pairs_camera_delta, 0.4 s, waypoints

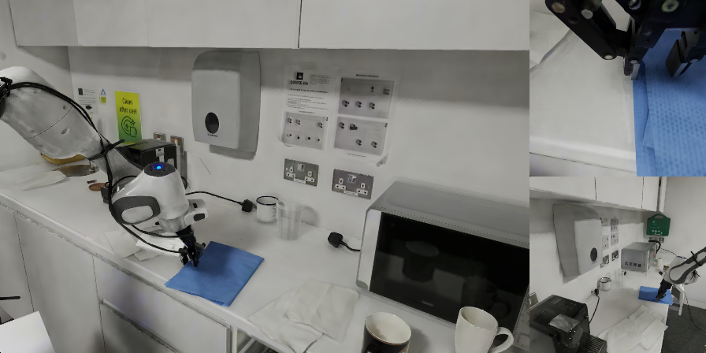R -223 255 1007, 9 81 59, 93 15 -34, 32. Camera 583, 4 -95 -30

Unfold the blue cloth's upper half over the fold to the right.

position x=+0 y=+0 z=+0 rotation rx=+0.0 ry=-0.1 rz=+0.1 grip=-32
